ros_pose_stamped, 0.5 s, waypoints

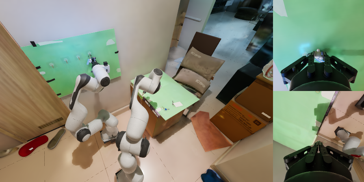R 402 164 745, 0 37 -93, -90 -40 -16, 3. L 60 487 1005, 0 100 -4, -14 -4 -99, 30. Camera -40 -421 1512, 35 60 -72, 86 -50 0
right_pose: {position: {x: 0.4016, y: 0.1642, z: 0.7453}, orientation: {x: -0.831, y: 0.522, z: 0.102, w: 0.161}}
right_gripper: {position: 0.0025}
left_pose: {position: {x: 0.0595, y: 0.4869, z: 1.0055}, orientation: {x: -0.720, y: 0.052, z: 0.048, w: 0.690}}
left_gripper: {position: 0.0300}

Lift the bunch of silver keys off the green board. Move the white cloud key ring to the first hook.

right_pose: {position: {x: 0.3190, y: 0.1785, z: 0.8824}, orientation: {x: -0.901, y: 0.157, z: 0.202, w: 0.350}}
right_gripper: {position: 0.0001}
left_pose: {position: {x: 0.0550, y: 0.4607, z: 1.0101}, orientation: {x: -0.722, y: 0.056, z: 0.053, w: 0.687}}
left_gripper: {position: 0.0000}
